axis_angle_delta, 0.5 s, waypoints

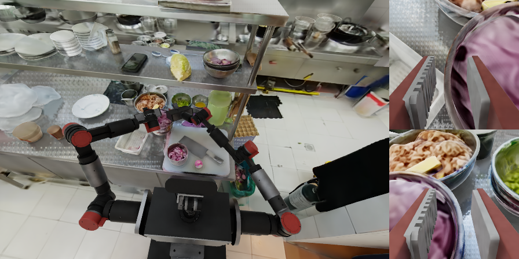R 625 175 165, 69 56 -45, 58 -80 -11, 23. L 539 314 162, 56 32 -77, 49 -87 0, 21. Camera -120 -6 920, 62 2 -79, 7 -100 3

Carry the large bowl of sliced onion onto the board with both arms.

right position: 0.2 0.6 -5.4; rotation: 0.20 0.48 -0.85 0.1; gripper: 2.2
left position: 0.1 -0.1 -3.8; rotation: -0.57 -0.02 -0.82 0.3; gripper: 2.0
